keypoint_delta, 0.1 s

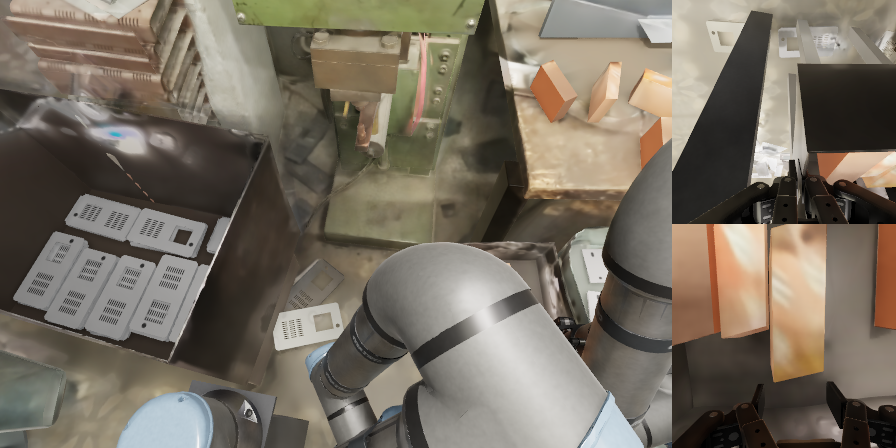R 400 898 129, -4 100 1, 6 -1 100, 62. L 250 860 -11, 65 76 -1, 1 0 100, 6. Camera 762, -6 88 47, 100 7 0

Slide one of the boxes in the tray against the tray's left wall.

R508499501500500504500501495 L500500500500500494500500506
